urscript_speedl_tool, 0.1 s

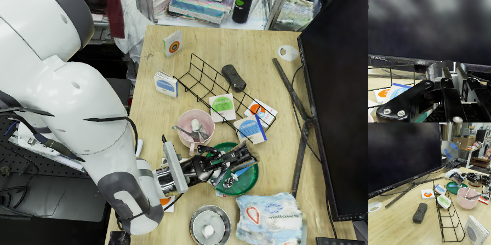R 139 655 227, 94 -12 33, 33 2 -94, 14. Camera 797, 0 89 46, 100 0 0

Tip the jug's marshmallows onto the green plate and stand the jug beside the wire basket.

speedl(in_tool([0.006, 0.000, 0.004, 0.00, 0.00, 0.00]), a=5)
rq_move(255)
